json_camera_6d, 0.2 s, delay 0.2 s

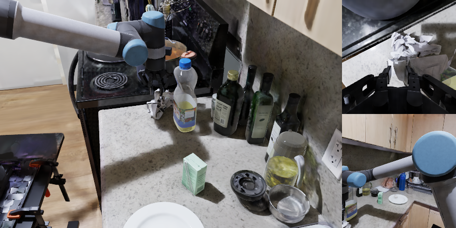R -58 -91 1139, 0 80 60, 97 13 -18, 30. Camera 719, 0 -80 -60
{"arm": {"position": [-0.058, -0.091, 1.139], "rotation": [0.223, -0.584, 0.780, 0.975, 0.134, -0.179], "gripper": 0.030}}

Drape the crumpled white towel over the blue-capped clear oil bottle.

{"arm": {"position": [-0.058, -0.090, 1.140], "rotation": [0.225, -0.583, 0.780, 0.974, 0.136, -0.179], "gripper": 0.030}}
